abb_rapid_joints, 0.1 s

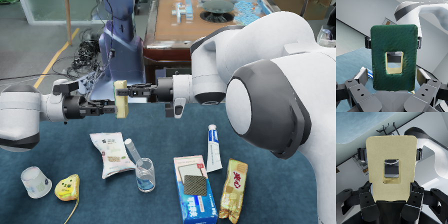R joints 9 39 2 -97 96 98 29, 634 120 262, -2 100 1, -87 -2 50, 56. L joints 42 45 -34 -103 -63 98 62, 611 138 217, 1 -100 0, -86 -1 51, 85. Camera 9 -23 747, 73 0 -68, 0 -100 -1
T_ROB_R: MoveAbsJ [9.3,38.9,1.8,-96.9,96.3,97.6,28.8], vmax, fine, tool0;
T_ROB_R: g_MoveTo 55.7;
T_ROB_L: MoveAbsJ [42.1,45.3,-33.9,-102.6,-62.8,97.6,62.1], vmax, fine, tool0;
T_ROB_L: g_MoveTo 84.8;

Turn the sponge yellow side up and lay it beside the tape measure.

T_ROB_R: MoveAbsJ [10.4,36.1,0.8,-98.5,90.8,97.9,27.2], vmax, fine, tool0;
T_ROB_R: g_MoveTo 15.8;
T_ROB_L: MoveAbsJ [44.2,44.6,-31.7,-100.3,-58.9,93.8,61.2], vmax, fine, tool0;
T_ROB_L: g_MoveTo 85.0;
